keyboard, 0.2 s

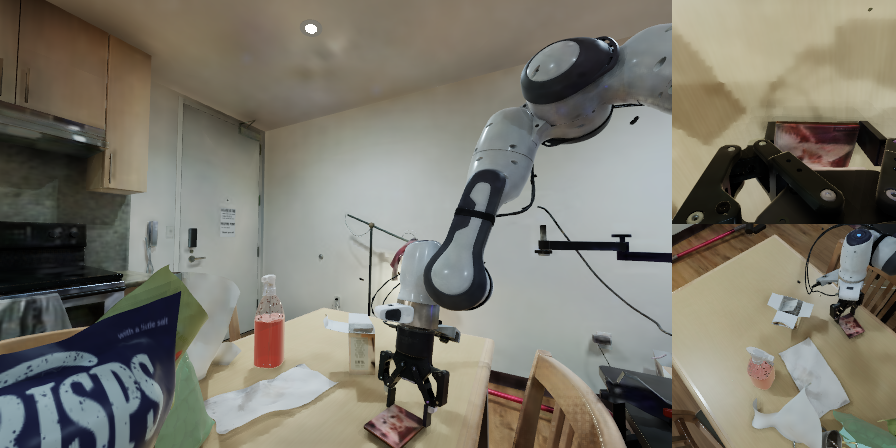R 144 352 549, -14 98 -16, 72 -1 -69, 75. Camera 364, 0 -4 100, 100 -1 0

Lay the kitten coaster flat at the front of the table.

> x40
